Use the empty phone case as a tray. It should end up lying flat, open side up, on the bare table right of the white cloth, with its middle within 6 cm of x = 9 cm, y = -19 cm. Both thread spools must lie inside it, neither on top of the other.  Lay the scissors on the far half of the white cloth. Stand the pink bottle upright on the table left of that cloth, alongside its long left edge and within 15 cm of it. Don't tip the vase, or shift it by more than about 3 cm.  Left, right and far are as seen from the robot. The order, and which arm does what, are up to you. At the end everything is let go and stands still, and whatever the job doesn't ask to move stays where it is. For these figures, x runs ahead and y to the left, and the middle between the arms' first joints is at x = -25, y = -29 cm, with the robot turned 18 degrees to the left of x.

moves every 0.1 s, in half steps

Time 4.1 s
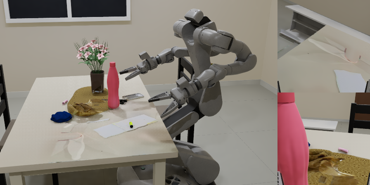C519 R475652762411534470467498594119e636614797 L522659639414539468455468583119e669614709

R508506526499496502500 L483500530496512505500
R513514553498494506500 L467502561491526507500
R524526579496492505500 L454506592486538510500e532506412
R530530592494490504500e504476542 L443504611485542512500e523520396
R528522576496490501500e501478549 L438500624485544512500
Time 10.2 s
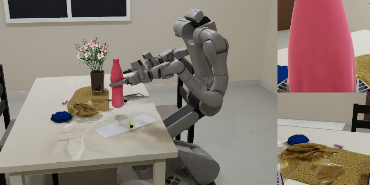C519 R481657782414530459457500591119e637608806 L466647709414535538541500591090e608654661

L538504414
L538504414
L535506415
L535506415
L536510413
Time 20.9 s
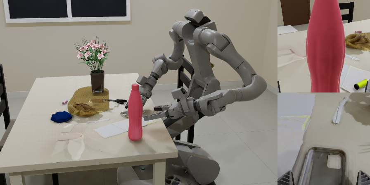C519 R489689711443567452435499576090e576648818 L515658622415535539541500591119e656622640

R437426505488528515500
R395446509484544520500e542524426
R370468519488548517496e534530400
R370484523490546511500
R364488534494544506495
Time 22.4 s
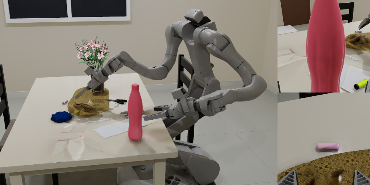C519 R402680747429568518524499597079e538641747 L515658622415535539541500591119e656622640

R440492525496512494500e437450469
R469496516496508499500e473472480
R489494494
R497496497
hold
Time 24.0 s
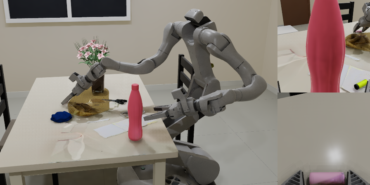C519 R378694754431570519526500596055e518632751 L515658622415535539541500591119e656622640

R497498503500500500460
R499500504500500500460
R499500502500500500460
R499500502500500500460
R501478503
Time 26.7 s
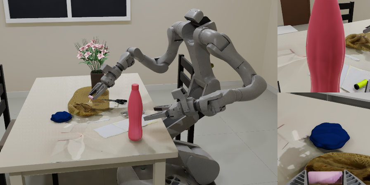C519 R432674722439558446434501576048e545650806 L515658622415535539541500591119e656622640

R629516466507438498490
R631520467510438497490
R631522467510438497490
R635530468511438498490
R630534475513438498490
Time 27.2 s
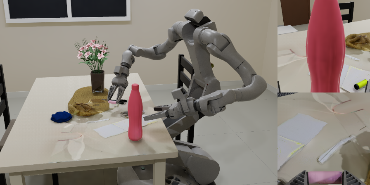C519 R466679711478563426405501530048e542636830 L515658622415535539541500591119e656622640

R623544479513442498490
R606546479512446502490
R569546485509464503490
R535540491505478504490
R514532497503490503490
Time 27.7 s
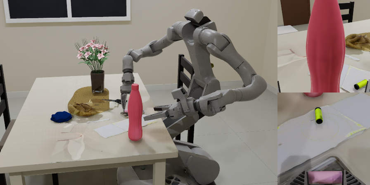C519 R487691707503569428400501497048e537630833 L515658622415535539541500591119e656622640

R505524498501494503490
R501514498499498502515
R503506499499498502516
R502502501499498502515
R502504501499500502505
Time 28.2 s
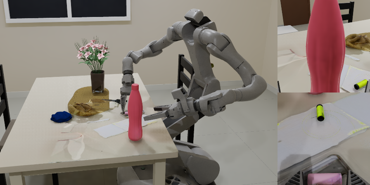C519 R487693707503569428400500496061e537631833 L515658622415535539541500591119e656622640

R504504501
R504504501
hold
hold
hold
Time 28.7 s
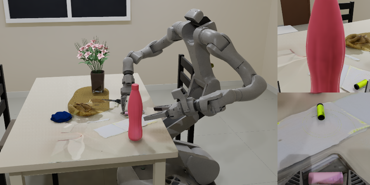C519 R487693707503569428400500496061e537631833 L515658622415535539541500591119e656622640

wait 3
R500470494
R503442486502498501500
R510444444503496499496
R511454404500494500500
R502454390497492501490
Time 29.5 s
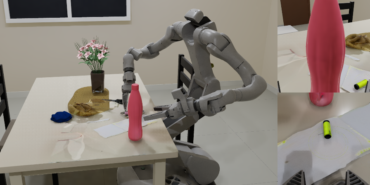C519 R491685696506570429400501492056e530634824 L515658622415535539541500591119e656622640

R493452395499492504494
R492464427
R492472452499496502500
R494490481
R496494494
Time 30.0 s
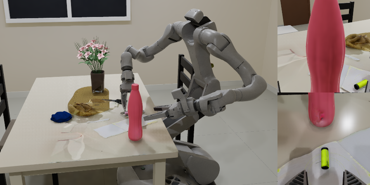C519 R490679683508570429401499489050e521636811 L515658622415535539541500591119e656622640

hold
hold
hold
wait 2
R504510472
R508520443
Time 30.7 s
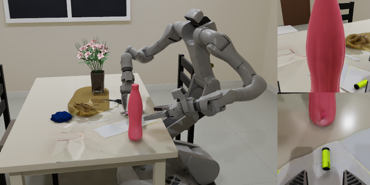C519 R491681680508571430401500488050e520637808 L515658622415535539541500591119e656622640

R507530422
R505540417
R504538437
R500530458497498501500
R497524478
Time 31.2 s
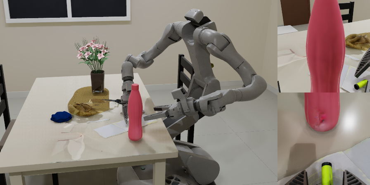C519 R492692666509571430401500488050e520641797 L515658622415535539541500591119e656622640

R497518486
R498508493497500501460
R499500496498500499460
R501500498498500499467
R500500500500500500486
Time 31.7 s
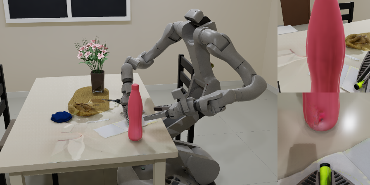C519 R492693665509571430401500488015e521642796 L515658622415535539541500591119e656622640

R500500500500500500486
R500500500500500500486
R499478502
R499456504
R499440504
R501438504
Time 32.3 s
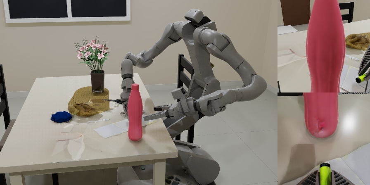C519 R492685666508571430401500488015e519640796 L515658622415535539541500591119e656622640

R499460502
R500484500
R502496501
R502496501
R502496501
R503496499
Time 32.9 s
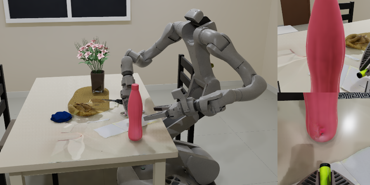C519 R492682666508571430401500488015e518640796 L515658622415535539541500591119e656622640

hold
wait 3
R507504532498512499490
R516510567498522499490
R537536609501530498490
R542542630501534496490
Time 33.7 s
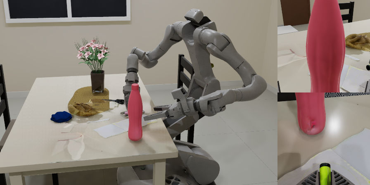C519 R490680676496568427400497502015e528644805 L515658622415535539541500591119e656622640

R551538642505534493490
R552530644505532493490
R550532633505528493490
R551540623505524493490
R543548581502516494490e601454575
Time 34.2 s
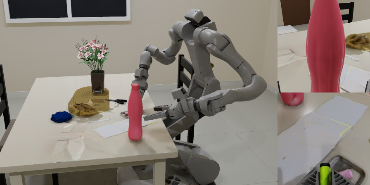C519 R496684711476569432405498531015e562642828 L515658622415535539541500591119e656622640

R534562548502508494490e567458556
R517552523
R506538513
R505520504501500498517
R501510503500500500517
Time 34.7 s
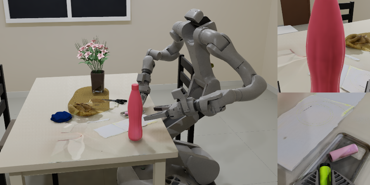C519 R499693716476570433406500534015e570637834 L515658622415535539541500591119e656622640

R502504501500500500516
hold
R501504503
R501504503
hold
hold
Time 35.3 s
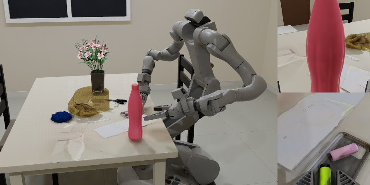C519 R499693716476570433406500534030e570637835 L515658622415535539541500591119e656622640

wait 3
R503476514 L531504507499502497500
R507452528 L565506515497504497500
R522448557 L557522565495510492500e549450518
R531452579499496497500 L533538610494514487500e544444507
R546462595499494496500 L510540638495518485500
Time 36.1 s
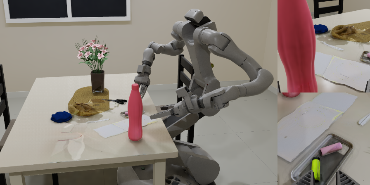C519 R499680729475569432406498533030e579628841 L524663637420541543547500588119e664614643

R551472606499496496500 L495538637496516488500
R548480613 L484536632493512489500
R547482617498500495500 L478532630493510491500
R543484622495502496524 L474528631495508492494
R540486623494504498524 L471524628495506492494
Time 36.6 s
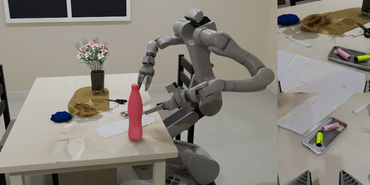C519 R508673757477568430405499530045e606610844 L519671670428550548555499584114e663614642

R535488615494508500540 L467520626494506494494
R532490605495510502531 L461518624494504494500
R524492579495510502540 L458516621493502495500
R517494557496510501540e538472478 L455510618492502497500
R507496528497506501531e517480493 L451506612492500497500
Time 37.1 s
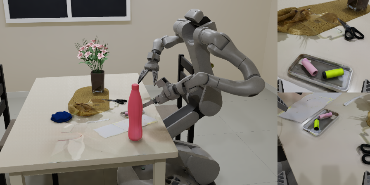C519 R515671776472564429407500536111e622601836 L511678704433556549557497582110e648626637

R503496510498502499514 L445502604494496500500
R497496501 L440496600493494502493
R498496499 L438494601495492502493
R498496499 L433490603497490503500
R498496499 L431494609497488503500
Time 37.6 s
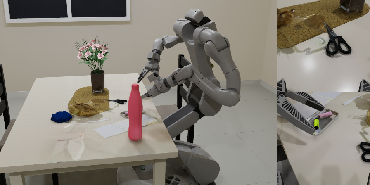C519 R515671777472564429407500537119e623600837 L500681734432559543553499585102e621648649

R498496499 L434494606499486502500
L438494601499486502500
L453498577499490502500
L466502552502492501500
L480502520
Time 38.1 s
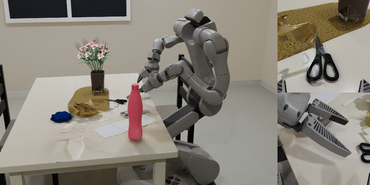C519 R515671777472564429407500537119e623600837 L490682753428559537545500589102e607656671

L491498507
L496498501
hold
hold
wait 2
L467518516
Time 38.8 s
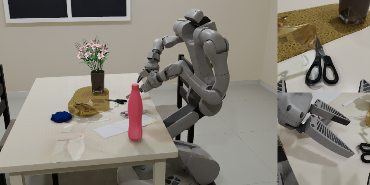C519 R515671777472564429407500537119e623600837 L488682754428559536545500589102e605656672

L434536529
L432546530
L444552524
L469546514
L485534505
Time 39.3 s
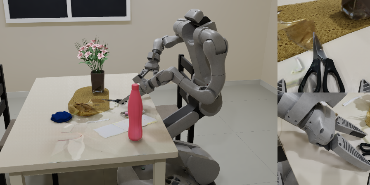C519 R515671777472564428407500537119e623600837 L477693759428559536545500589102e598656675

L494516500500500500495
L497506497498500499495
L499500497498502499493
L499502497500502500493
L501502498500500500493
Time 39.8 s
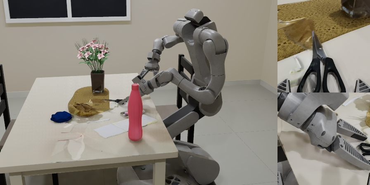C519 R515671777472564428407500537119e623600837 L476695760428559537545500589090e598656675

L501502496500500500493
L501502498500500500493
L501502498498500499493
L501502498498500499493
L501502498500500500493
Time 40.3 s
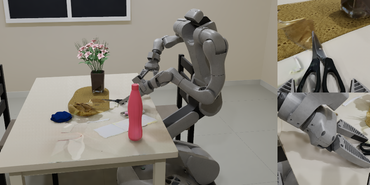C519 R515671777472564428407500537119e623600837 L476695760428559537545500589076e598656675

L499502496500500500493
L499502496500500500493
L499502496500498500493
L499502497498498499493
L501502498498500499493
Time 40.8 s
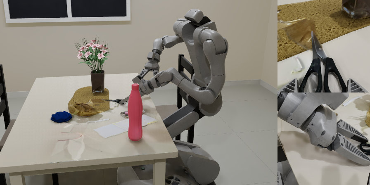C519 R515671777472564428407500537119e623600837 L476695760428559536545500589068e598656675

L500502500500500500495
L500502500500500500495
L503482499500500500507
L505460498
L504438501
